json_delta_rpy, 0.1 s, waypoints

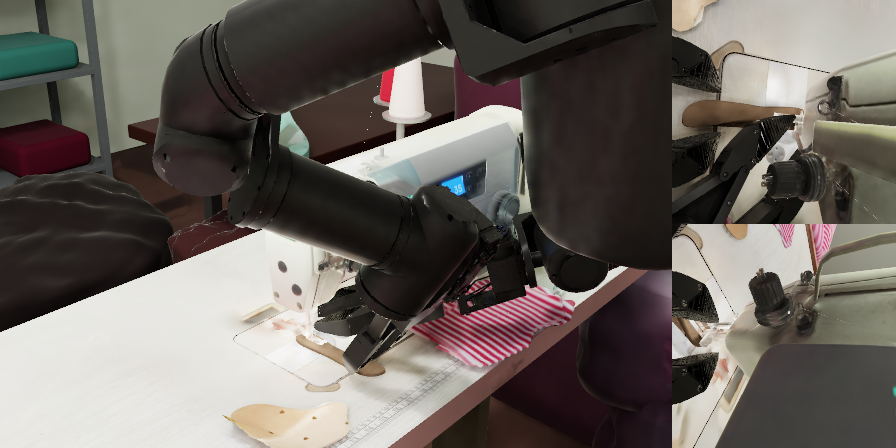R 394 22 33, 68 68 -29, 71 -71 0, 30. L 306 37 13, 50 3 -86, 7 -100 0, 40. Camera -257 693 570, 63 -67 -39, -73 -68 0

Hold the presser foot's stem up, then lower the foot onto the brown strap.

{"right": {"position": {"x": -4.1, "y": -4.4, "z": -2.1}, "rotation": {"roll": 0.3, "pitch": 0.1, "yaw": 0.1}, "grip": 0.33}, "left": {"position": {"x": -0.5, "y": -0.4, "z": 0.7}, "rotation": {"roll": 0.3, "pitch": -0.4, "yaw": -1.0}, "grip": 0.45}}
